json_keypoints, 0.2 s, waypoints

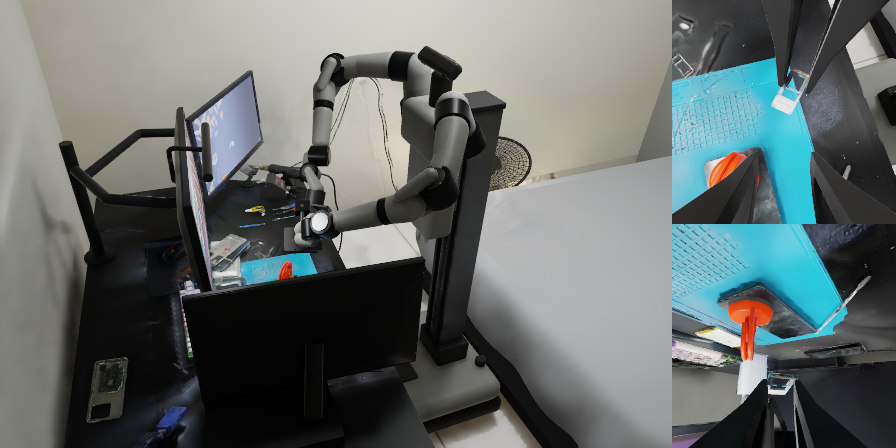R 379 -10 126, 40 56 -73, -82 57 -1, 16. L 410 50 135, -22 -62 -76, -95 33 1, 32. Camera 765 1258 1070, -29 -77 -56, -94 35 0
{"right": {"points": [331.5, -77.7, 212.9, 393.9, -20.6, 125.8, 364.1, 0.0, 125.5]}, "left": {"points": [436.8, 123.9, 226.2, 385.6, 58.5, 135.7, 435.1, 41.5, 135.2]}}

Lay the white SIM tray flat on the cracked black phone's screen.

{"right": {"points": [333.2, -81.7, 216.2, 389.5, -18.5, 129.5, 361.4, -2.4, 129.1]}, "left": {"points": [437.7, 117.1, 229.7, 382.8, 57.9, 137.1, 431.6, 37.2, 136.5]}}
